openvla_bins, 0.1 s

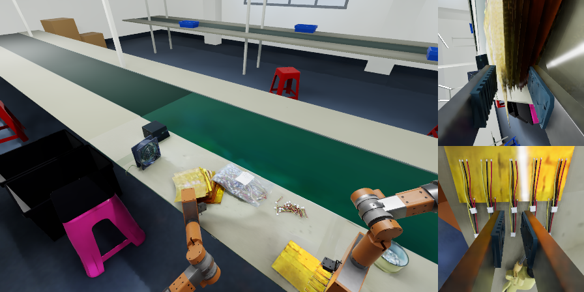R 315 383 566, 1 79 62, 71 -44 55, 16. L -112 203 784, -19 -21 96, 10 97 23, 30. Base. Camera 686, -1 -79 -61

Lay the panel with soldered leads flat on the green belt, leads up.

128 129 131 129 128 128 45 128 128 129 128 128 128 85 128 128 128
